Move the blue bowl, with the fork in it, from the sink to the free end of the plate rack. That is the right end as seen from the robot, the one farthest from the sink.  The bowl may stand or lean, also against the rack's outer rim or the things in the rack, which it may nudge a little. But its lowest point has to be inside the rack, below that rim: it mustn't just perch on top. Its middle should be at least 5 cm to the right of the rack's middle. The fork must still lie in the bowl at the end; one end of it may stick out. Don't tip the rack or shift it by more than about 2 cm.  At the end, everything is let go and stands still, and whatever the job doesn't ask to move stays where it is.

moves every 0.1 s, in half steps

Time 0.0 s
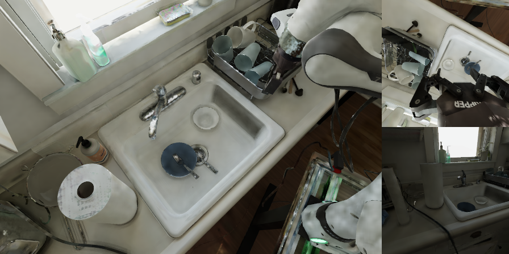C562 R555633362494599514461511409088e635561260

R484518492498508500500
R468534481498514501500
R449552473496522501492
R434564467497528503492
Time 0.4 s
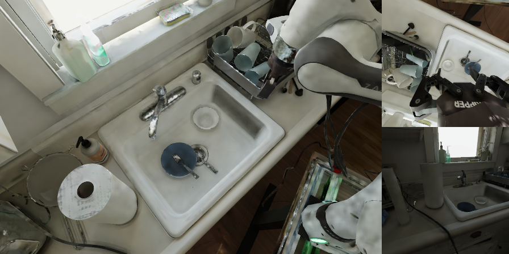C562 R553636360496599513456510411087e634561261

R430566468497530505494
R430568468497530505495
R430568468494530507495
R429566470494532507495
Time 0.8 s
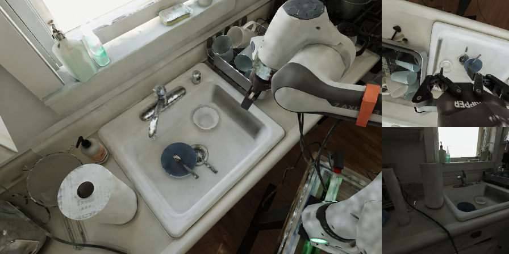C562 R543646355497599512444508418075e629560263

R446548478497524505500
R446548478497524505495
R442550475497526505495
R435558471496530507500
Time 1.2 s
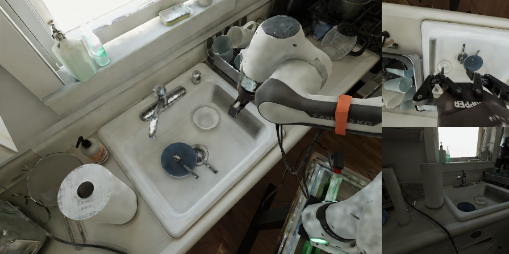C562 R535655351498599510433506426070e623559266

R446548476497524505500
R444552476497524505495
R442554475497526505495
R436560469496530507500
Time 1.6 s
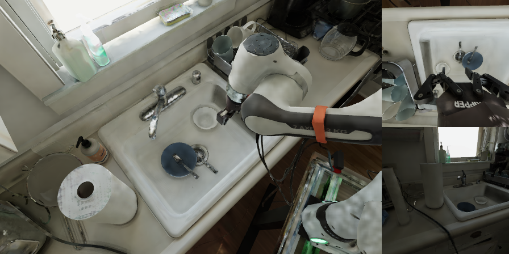C562 R528663347498600509424504435065e618559269

R447548474497522505500
R445550474495524505495
R442554475495526505495
R433560473494530507500
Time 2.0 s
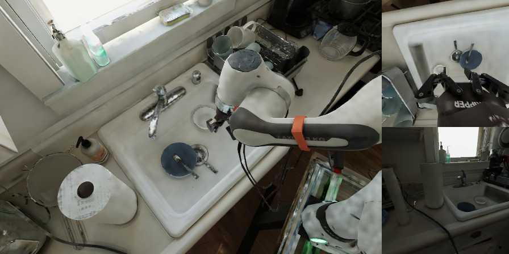C562 R521672342498600507417502444060e612560272

R443546480497524505500
R443550480497524505495
R441554481495526505495
R434562477495530505500
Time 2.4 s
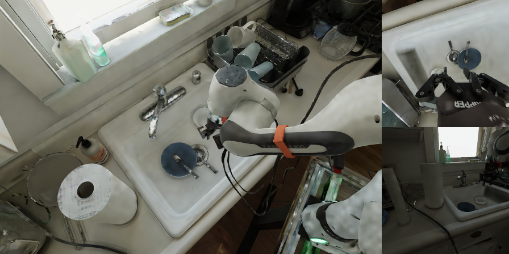C562 R514680338498600506411501454055e606561275

R444550484495524505500
R444556486495524505495
R443564488495526505495
R442572485495528505500
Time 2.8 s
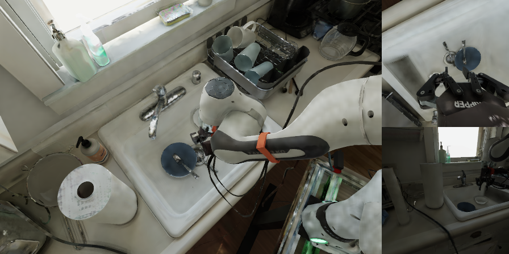C562 R509688336497600504407499464050e600563278

R449558489495522503500
R451564490495522503495
R452568492495526505495
R451580492495528505500
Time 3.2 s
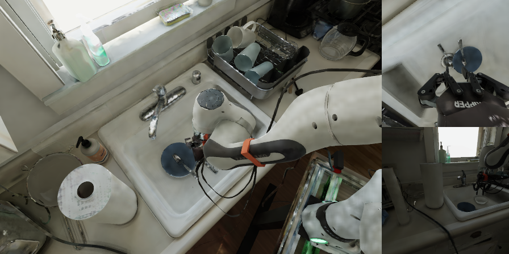C562 R505698333497600503403498474045e592567282

R458564494497522505500
R462568495497522505500
R466564498497522505500
R468562498497520505500
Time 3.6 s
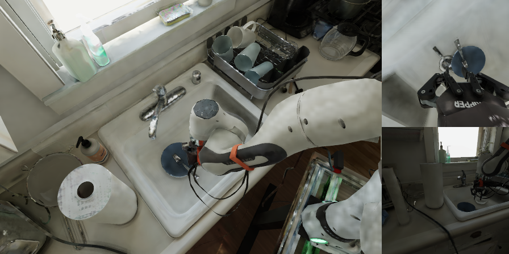C562 R502709332497600502401497484045e585571286

R469556500497518503500
R473542501497514503500
R475534502497514503494
R476528504499512504494
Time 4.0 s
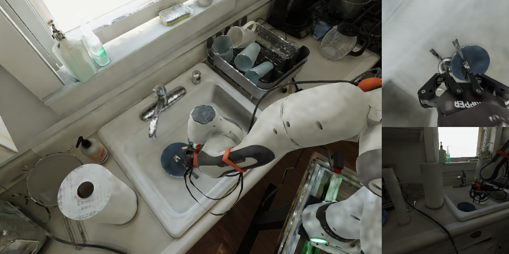C562 R500717331497600500400497491044e580574288

R478524505499510504495
R481522503499510504500
R483520504499510504500
R483520504499508504500
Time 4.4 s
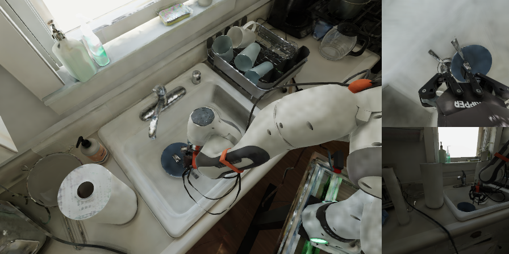C562 R499721331496600500400496494039e578576290

R483520504499508504500
R483516504499508504500
R483510504500506502500
R484504504
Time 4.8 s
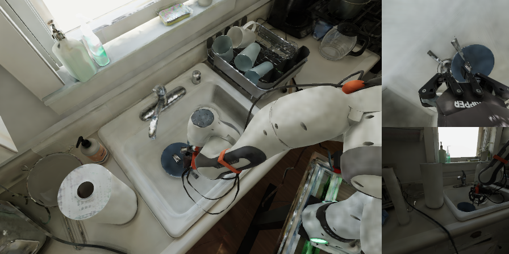C562 R499723331496600500400496496039e576578290

R484500504
R484498504
R486498505
R489500503
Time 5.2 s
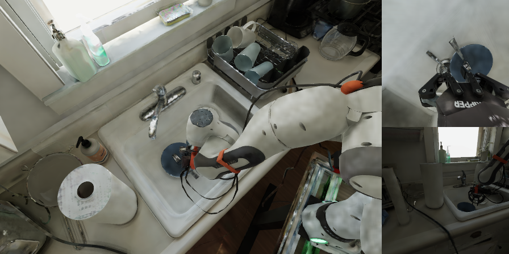C562 R498723331495600500400495497039e576578290

R493502502
R498502501
hold
hold
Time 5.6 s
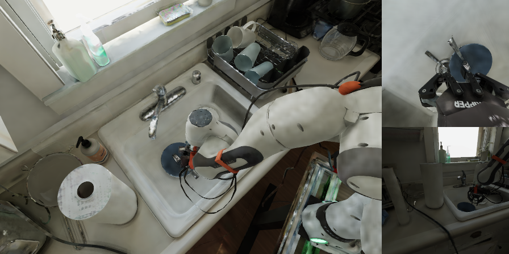C562 R497723331495600500400495498039e575579291

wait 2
R509522506
R515548512
R515568512
R512580509
R507564506
